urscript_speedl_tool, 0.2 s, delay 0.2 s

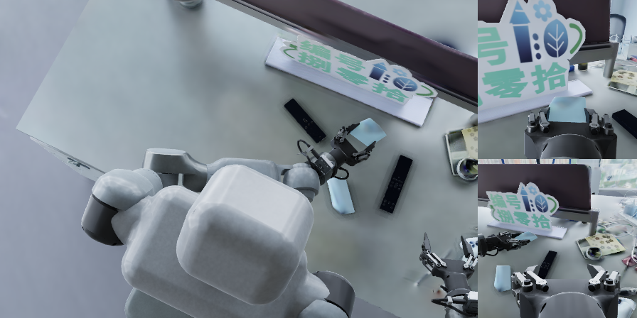R 498 1452 123, 5 57 82, 100 3 -8, 89. L 360 1613 426, 71 37 60, 65 -1 -76, 64. Camera 1671, 0 98 21, 100 0 0

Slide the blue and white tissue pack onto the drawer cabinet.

speedl(in_tool([0.000, 0.000, 0.000, 0.00, 0.00, 0.00]), a=5) # right
rq_move(0) # right
speedl(in_tool([-0.030, -0.083, -0.087, -0.02, 0.08, 0.04]), a=5) # left
rq_move(190) # left
